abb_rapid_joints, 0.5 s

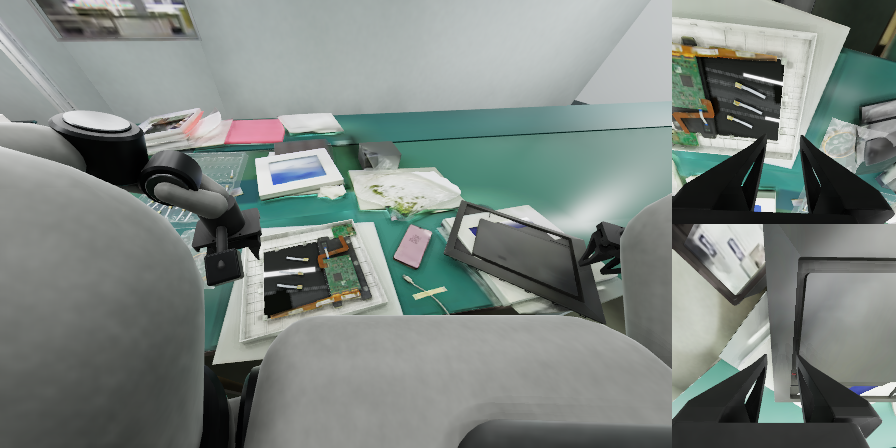R joints -40 105 -47 -94 -55 -64 -20, 300 -524 63, 2 0 -100, 55 84 1, 35. L joints -70 101 -69 -136 -20 -44 -66, 288 240 115, -2 -2 -100, -32 95 -2, 40. Torso joints 428. Base. Camera 62 60 447, 69 0 -72, 0 -100 0
T_ROB_R: MoveAbsJ [-40.0,105.3,-46.6,-93.8,-54.6,-64.1,-19.8], vmax, fine, tool0;
T_ROB_R: g_MoveTo 35.0;
T_ROB_L: MoveAbsJ [-70.2,101.4,-69.3,-135.7,-19.9,-44.2,-66.3], vmax, fine, tool0;
T_ROB_L: g_MoveTo 40.0;
Set_torso [428.3];
Set_base [0.0,0.0,0.0];

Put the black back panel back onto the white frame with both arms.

T_ROB_L: MoveAbsJ [-70.5,102.4,-70.6,-137.2,-28.0,-45.8,-61.4], vmax, fine, tool0;
T_ROB_L: g_MoveTo 40.8;
Set_base [-0.1,0.0,0.0];
